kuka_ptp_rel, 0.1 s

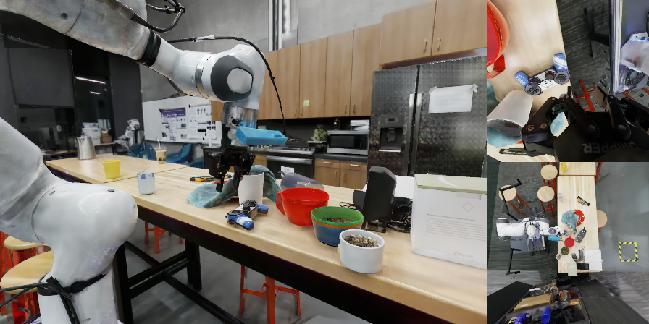R joints 14 -43 -35 -144 -10 103 -81, 321 -123 125, -1 23 -97, -94 33 9, 50. Camera -186 -469 288, 85 50 -16, 50 -87 -4

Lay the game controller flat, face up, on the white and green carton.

PTP_REL {A1 0.97, A2 0.57, A3 -1.87, A4 1.02, A5 -0.29, A6 0.37, A7 -3.15}
GRIP(49.6)
